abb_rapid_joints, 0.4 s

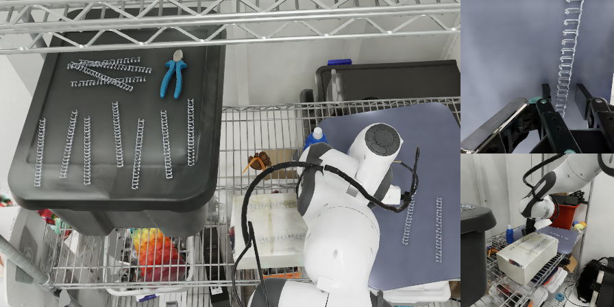R joints -14 75 -5 -55 16 147 -26, 807 -242 20, 33 -1 -95, 3 100 -1, 32. Camera 149 -4 1150, 54 7 -84, 4 -100 -6
MoveAbsJ [-14.4,74.7,-4.9,-54.8,16.5,147.4,-25.7], vmax, fine, tool0;
g_MoveTo 31.9;

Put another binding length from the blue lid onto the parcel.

MoveAbsJ [-14.5,74.3,-4.6,-55.1,16.2,147.3,-25.8], vmax, fine, tool0;
g_MoveTo 32.1;
